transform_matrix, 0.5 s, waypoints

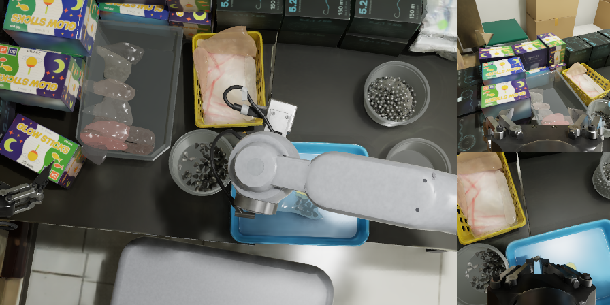R 373 -33 104, 22 -2 -98, -9 -100 0, 9. L 292 328 269, 77 -21 -60, -27 -96 -1, 88. Camera 157 -4 1268, 18 3 -98, 17 -98 0
right matrix: 0.972 -0.089 0.219 0.373 -0.086 -0.996 -0.021 -0.033 0.220 0.002 -0.975 0.104; gripper: 0.009
left matrix: 0.575 -0.271 0.772 0.292 -0.168 -0.963 -0.212 0.328 0.801 -0.008 -0.599 0.269; gripper: 0.088

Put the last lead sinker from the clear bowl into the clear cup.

right matrix: 0.949 -0.085 0.303 0.390 -0.080 -0.996 -0.031 -0.216 0.304 0.005 -0.953 0.104; gripper: 0.000
